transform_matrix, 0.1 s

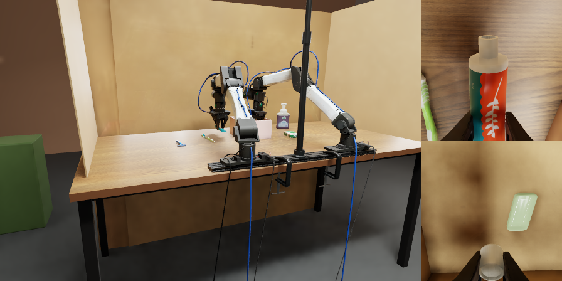R 467 -55 61, 7 5 -100, 99 -11 6, 18. L 492 156 59, 6 -5 -100, 2 -100 5, 25. Camera -877 726 337, 91 -34 -23, -35 -94 0
right matrix: 0.108 0.992 0.066 0.467 0.992 -0.111 0.055 -0.055 0.062 0.059 -0.996 0.061; gripper: 0.018
left matrix: 0.998 0.019 0.056 0.492 0.021 -0.999 -0.046 0.156 0.055 0.047 -0.997 0.059; gripper: 0.025

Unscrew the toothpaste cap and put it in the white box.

right matrix: 0.125 0.992 0.031 0.469 0.992 -0.125 0.014 -0.059 0.018 0.029 -0.999 0.032; gripper: 0.000
left matrix: 1.000 0.012 0.015 0.485 0.012 -1.000 -0.011 0.154 0.015 0.011 -1.000 0.031; gripper: 0.000
